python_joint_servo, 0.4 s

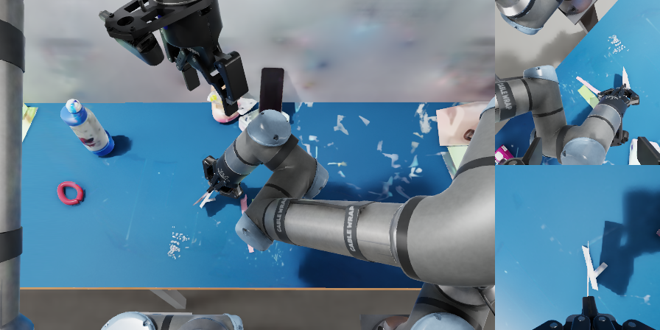R joints -34 -108 -122 -17 106 99, 374 163 79, -1 46 -89, -65 -67 -35, 2. L joints -89 -80 -73 -126 83 -134, 327 119 492, -15 -12 -98, 70 69 -19, 88. Camera -19 59 913, 49 1 -87, 1 -100 -1
right.servo_j([-0.592, -1.877, -2.129, -0.299, 1.842, 1.736])
right.gripper.move(0.002)
left.servo_j([-1.560, -1.388, -1.276, -2.206, 1.454, -2.333])
left.gripper.move(0.088)

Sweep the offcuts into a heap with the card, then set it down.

right.servo_j([-0.611, -2.008, -2.112, -0.020, 1.860, 1.844])
right.gripper.move(0.000)
